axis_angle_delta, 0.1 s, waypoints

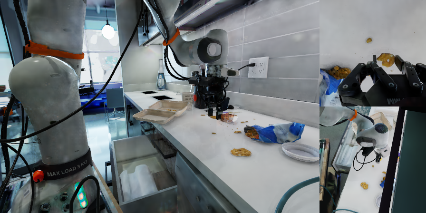R 568 -61 64, 1 0 -100, 26 96 0, 46. Camera -15 -466 269, 56 80 -22, 81 -58 -4

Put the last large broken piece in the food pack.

position: -0.2 2.8 4.3; rotation: -0.03 0.31 -0.95 1.2; gripper: 4.6
